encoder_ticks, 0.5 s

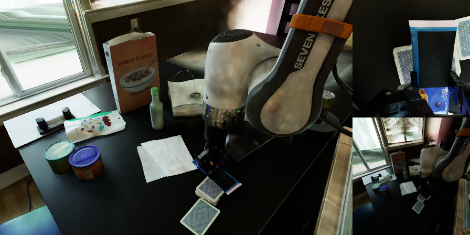R joints 17 13 3 -157 -1 170 38, 360 140 74, -1 2 -100, 27 96 2, 38. Camera 198 505 534, 50 -63 -59, -80 -60 -3
2240,2197,2086,258,2037,3985,2483,38

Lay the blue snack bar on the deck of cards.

2284,2271,2047,273,2022,4044,2514,0
